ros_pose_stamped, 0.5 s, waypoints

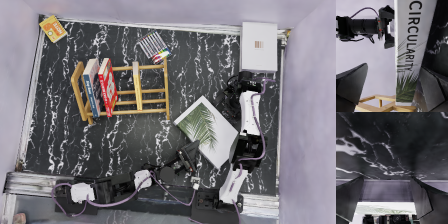R 384 -295 11, -15 13 -98, -67 -74 0, 81. L 234 -178 63, 57 -81 -12, -6 11 -99, 90. Camera 212 -69 1231, 13 1 -99, 8 -100 0
right_pose: {position: {x: 0.3842, y: -0.2947, z: 0.0114}, orientation: {x: -0.928, y: 0.358, z: 0.096, w: 0.036}}
right_gripper: {position: 0.0811}
left_pose: {position: {x: 0.2341, y: -0.1779, z: 0.0629}, orientation: {x: -0.222, y: 0.716, z: -0.630, w: 0.202}}
left_gripper: {position: 0.0896}

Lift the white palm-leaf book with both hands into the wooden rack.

right_pose: {position: {x: 0.3887, y: -0.3004, z: 0.0114}, orientation: {x: -0.926, y: 0.361, z: 0.102, w: 0.036}}
right_gripper: {position: 0.0807}
left_pose: {position: {x: 0.2383, y: -0.1795, z: 0.0929}, orientation: {x: -0.220, y: 0.684, z: -0.661, w: 0.217}}
left_gripper: {position: 0.0901}
